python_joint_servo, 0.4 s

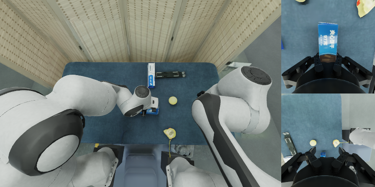R joints 0 -40 0 -155 1 112 46, 319 -245 293, -5 2 -100, -100 2 5, 85. L joints 22 15 -48 -152 26 161 -5, 355 23 47, -1 -6 -100, -100 -2 1, 49. Camera 148 16 874, 37 6 -93, 12 -99 -1
right.servo_j([0.002, -0.691, -0.004, -2.701, 0.019, 1.958, 0.797])
right.gripper.move(0.085)
left.servo_j([0.391, 0.268, -0.840, -2.649, 0.455, 2.814, -0.095])
left.gripper.move(0.049)

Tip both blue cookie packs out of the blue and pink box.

left.servo_j([1.089, 0.404, -1.372, -2.752, 0.146, 2.939, 0.381])
